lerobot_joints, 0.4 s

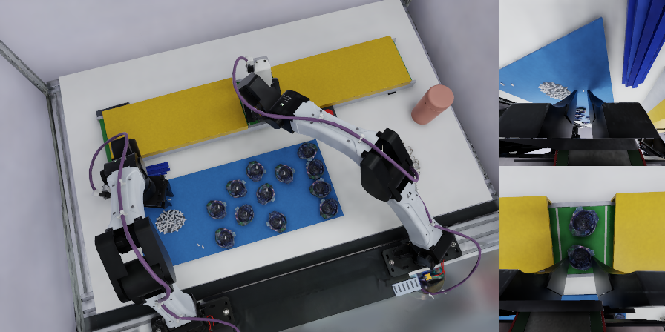R joints 36 139 120 -37 23 30, 496 -9 50, 64 -2 -77, -2 -100 0, 49. L joints 5 110 72 -53 1 -65, 319 304 17, -3 -1 -100, 94 -33 -2, 21. Camera 44 151 1052, 28 -8 -96, -27 -96 0
{"right_j1.pos": 35.7, "right_j2.pos": 138.9, "right_j3.pos": 119.5, "right_j4.pos": -37.3, "right_j5.pos": 22.7, "right_j6.pos": 30.2, "right_grip.pos": 56, "left_j1.pos": 5.2, "left_j2.pos": 110.0, "left_j3.pos": 71.8, "left_j4.pos": -52.9, "left_j5.pos": 1.0, "left_j6.pos": -65.4, "left_grip.pos": 23}

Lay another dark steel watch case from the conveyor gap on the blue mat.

{"right_j1.pos": 40.6, "right_j2.pos": 136.1, "right_j3.pos": 125.3, "right_j4.pos": -42.9, "right_j5.pos": 20.1, "right_j6.pos": 27.3, "right_grip.pos": 7, "left_j1.pos": 5.2, "left_j2.pos": 110.0, "left_j3.pos": 71.8, "left_j4.pos": -52.9, "left_j5.pos": 1.0, "left_j6.pos": -65.4, "left_grip.pos": 24}
